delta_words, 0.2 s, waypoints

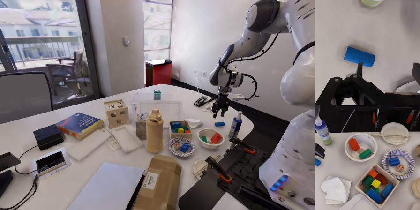R 430 561 884, -8 97 -21, -85 -18 -50, 77. Camera 647, 1 48 88, 100 -2 0

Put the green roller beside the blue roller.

R left 50 up 35 near 60 tipaway 8 ccw 20 tipleft 3 close 1
